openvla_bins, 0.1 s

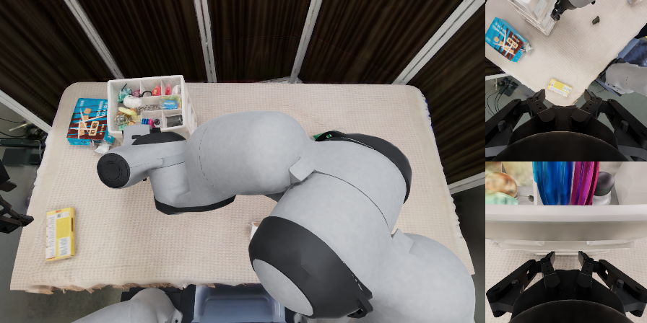R -258 -28 821, -4 -14 99, 100 -8 2, 53. L -468 88 545, 1 36 93, 63 72 -28, 85. Camera 844, 0 -35 -94

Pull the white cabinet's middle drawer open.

129 136 125 128 128 128 191 128 128 128 128 128 128 255
